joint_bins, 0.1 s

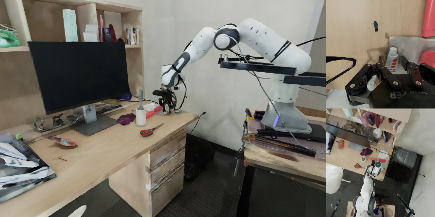R joints 6 55 -14 -88 18 141 83, 686 -77 19, 0 -1 -100, 99 -14 0, 53. Camera 172 1062 521, 40 -84 -36, -90 -43 0

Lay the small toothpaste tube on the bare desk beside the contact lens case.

128 128 128 128 128 128 128 151
